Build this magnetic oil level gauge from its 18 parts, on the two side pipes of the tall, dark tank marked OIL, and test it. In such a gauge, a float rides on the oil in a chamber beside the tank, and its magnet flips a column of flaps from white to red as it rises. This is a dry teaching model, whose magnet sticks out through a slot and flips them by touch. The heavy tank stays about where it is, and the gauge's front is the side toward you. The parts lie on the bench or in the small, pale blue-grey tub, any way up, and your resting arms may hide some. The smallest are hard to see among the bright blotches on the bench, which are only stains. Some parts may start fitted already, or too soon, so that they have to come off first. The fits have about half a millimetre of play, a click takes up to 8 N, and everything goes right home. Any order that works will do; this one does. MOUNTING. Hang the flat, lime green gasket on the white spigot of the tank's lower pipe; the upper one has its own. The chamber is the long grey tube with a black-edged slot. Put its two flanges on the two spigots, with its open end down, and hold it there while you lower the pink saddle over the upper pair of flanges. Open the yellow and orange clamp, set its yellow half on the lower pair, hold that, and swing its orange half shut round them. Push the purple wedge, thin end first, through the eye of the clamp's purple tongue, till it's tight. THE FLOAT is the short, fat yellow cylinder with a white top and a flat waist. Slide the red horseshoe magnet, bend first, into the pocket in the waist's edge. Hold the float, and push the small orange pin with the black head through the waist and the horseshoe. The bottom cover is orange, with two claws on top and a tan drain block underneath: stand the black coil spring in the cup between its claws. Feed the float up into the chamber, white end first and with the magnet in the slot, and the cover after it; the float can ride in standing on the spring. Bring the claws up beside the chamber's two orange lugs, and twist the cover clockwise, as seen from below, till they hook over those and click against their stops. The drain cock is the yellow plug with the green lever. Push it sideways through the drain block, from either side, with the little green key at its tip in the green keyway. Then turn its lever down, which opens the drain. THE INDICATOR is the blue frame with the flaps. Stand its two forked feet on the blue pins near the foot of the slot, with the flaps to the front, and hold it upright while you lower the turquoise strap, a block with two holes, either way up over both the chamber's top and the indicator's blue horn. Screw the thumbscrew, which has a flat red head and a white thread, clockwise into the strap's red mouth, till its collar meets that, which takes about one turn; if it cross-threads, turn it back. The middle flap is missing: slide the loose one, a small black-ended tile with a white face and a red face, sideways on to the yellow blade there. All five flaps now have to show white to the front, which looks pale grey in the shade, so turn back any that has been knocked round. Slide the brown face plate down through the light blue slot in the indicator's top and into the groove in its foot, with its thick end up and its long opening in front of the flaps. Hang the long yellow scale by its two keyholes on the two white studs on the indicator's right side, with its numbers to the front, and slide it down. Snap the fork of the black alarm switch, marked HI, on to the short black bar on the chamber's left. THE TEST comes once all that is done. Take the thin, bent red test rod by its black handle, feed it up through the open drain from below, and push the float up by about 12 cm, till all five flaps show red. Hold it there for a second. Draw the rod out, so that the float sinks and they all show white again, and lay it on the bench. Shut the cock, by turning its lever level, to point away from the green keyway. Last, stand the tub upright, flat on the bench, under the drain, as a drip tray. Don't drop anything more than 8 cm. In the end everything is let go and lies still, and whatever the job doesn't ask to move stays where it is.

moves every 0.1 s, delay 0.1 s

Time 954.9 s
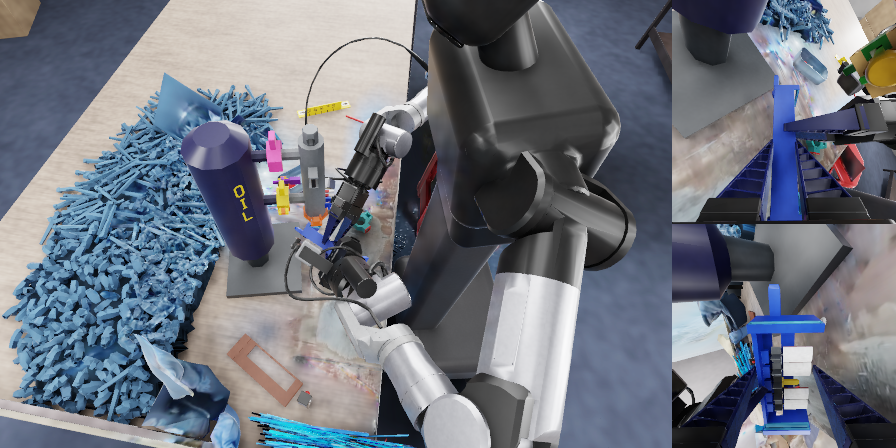C558 R493704364449555434535583543072e573654460 L494699359470560574551444566028e541622256

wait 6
R506494508 L497504493499501504490
R512487515 L495508487498503507490
R510488515500494505500 L502507480495506512490
R506492509499488509500 L509499479493507516490
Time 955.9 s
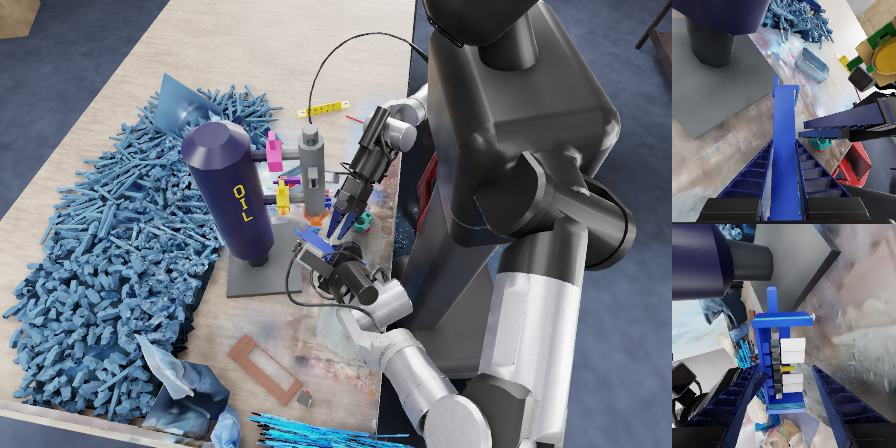C558 R497701368450554432532584543072e572650466 L493700354468559574559451565028e544620254

R503497508500486511500 L519492479494508517490
R503498508500486512500 L523487478495509516490
R502500505500491507500 L515492486497506509490
R502502505501492505500 L516490488498506508490
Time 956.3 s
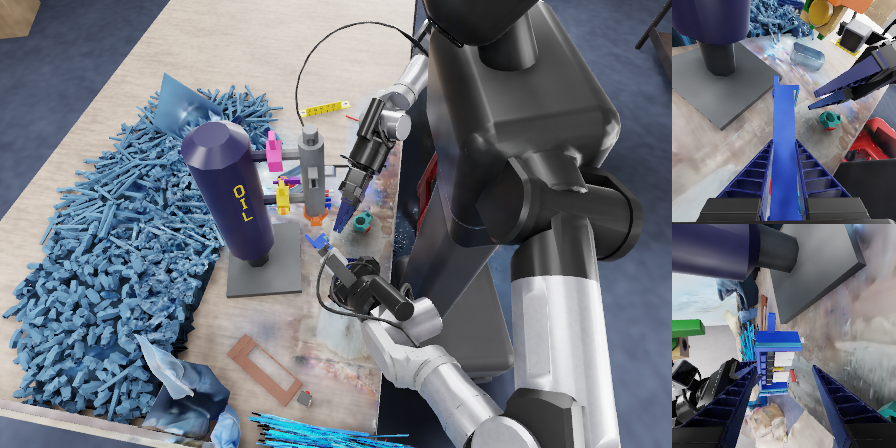C558 R498699370455546424513588546072e561641477 L500697347464558573572468561028e553615250

R502499505500490508500 L521484485498508511490
R501501507500491508500 L522486484497507510490
R503502506500491507500 L521484486498508509490
R503501507500490507500 L524480486499509510490
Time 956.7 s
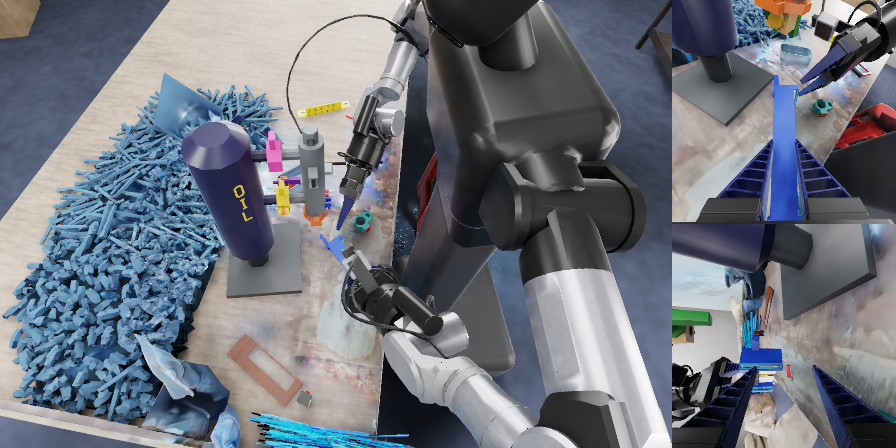C558 R498699372460541418498589546072e548633483 L508691341464555575582480554028e560606247

R502501508501490508500 L525479485499509510490
R501502505501494505500 L516488491499505506490
R501502505500494505500 L515486493500506505490
R502501506500492507500 L520478492502508507490
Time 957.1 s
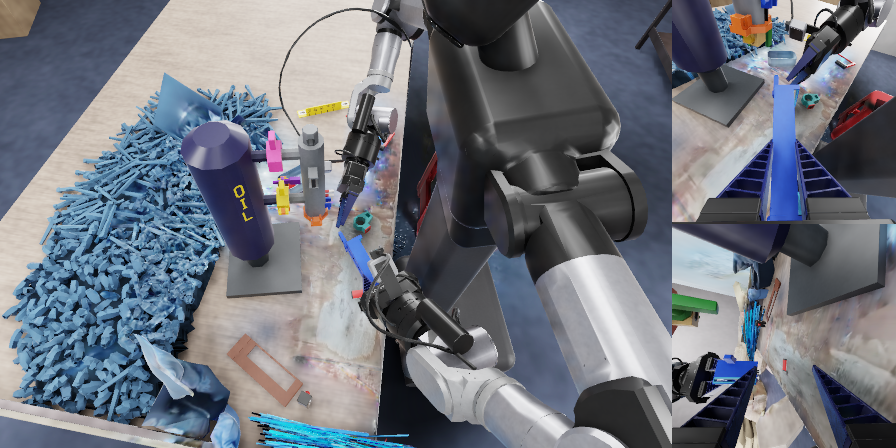C558 R500699374467537413483588544072e535625483 L517683336466551579589490545028e563593247

R501502508500491507500 L524475490501509508490
R500501505500494505500 L517484493501506505490
R500502507501493506500 L515482497503507504490
R501502507500491507500 L517474497505509506490
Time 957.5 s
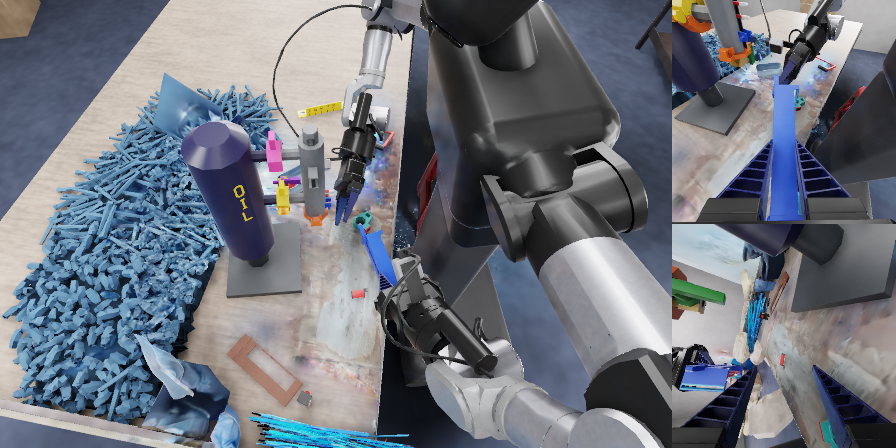C558 R501699376474534409470586541072e529622482 L525674334471545584594496535028e561581248

R500503509500491508500 L519472496505509507490
R500502505500495505500 L512485497503505504490
R500502506500493505500 L508483502505506503490
R502501507499489508500 L509472507510508504490
